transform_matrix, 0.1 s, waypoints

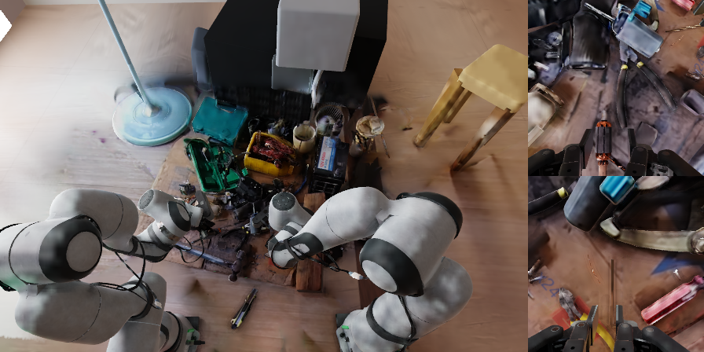R 311 -51 40, -1 0 -100, 67 -74 -1, 23. L 371 207 60, 8 -46 -88, -90 -42 14, 41. Camera -101 10 1187, 54 0 -84, -2 -100 -1
right matrix: 0.740 0.673 -0.009 0.311 0.673 -0.740 0.002 -0.051 -0.005 -0.007 -1.000 0.040; gripper: 0.023
left matrix: 0.432 -0.898 0.082 0.371 -0.781 -0.419 -0.463 0.207 0.450 0.136 -0.882 0.060; gripper: 0.041

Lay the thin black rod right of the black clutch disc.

right matrix: 0.749 0.663 0.003 0.315 0.663 -0.749 0.005 -0.049 0.006 -0.002 -1.000 0.040; gripper: 0.022
left matrix: 0.434 -0.897 0.081 0.370 -0.781 -0.419 -0.463 0.207 0.450 0.138 -0.883 0.061
